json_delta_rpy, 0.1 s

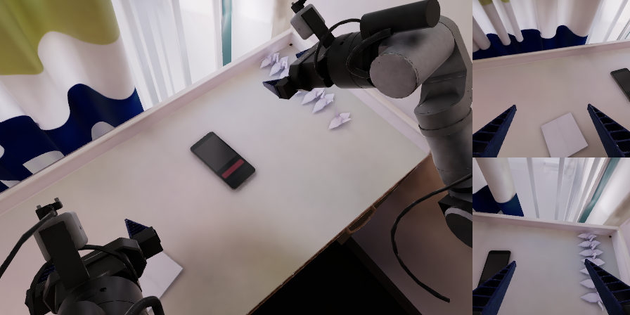R 534 -237 188, 80 10 -60, 13 -99 2, 103. L 445 229 206, 82 -10 -57, -14 -99 -3, 103. Camera 197 157 713, 39 -31 -87, -62 -78 0

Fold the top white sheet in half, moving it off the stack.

{"left": {"position": {"x": -1.8, "y": -0.2, "z": -6.5}, "rotation": {"roll": -0.1, "pitch": 2.8, "yaw": 2.0}}}
